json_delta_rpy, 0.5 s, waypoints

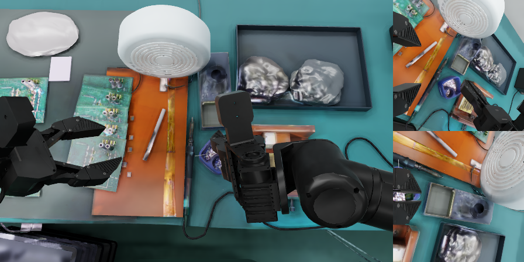R 458 -65 92, 50 13 -86, 25 -97 0, 12. L 406 153 203, 34 -57 -75, -86 -51 0, 60. Camera 273 -3 753, 28 0 -96, 1 -100 1

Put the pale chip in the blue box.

{"right": {"position": {"x": -3.5, "y": 7.8, "z": -16.1}, "rotation": {"roll": 0.5, "pitch": -0.7, "yaw": 0.6}, "grip": 0.00}, "left": {"position": {"x": 0.0, "y": 0.1, "z": 0.0}}}
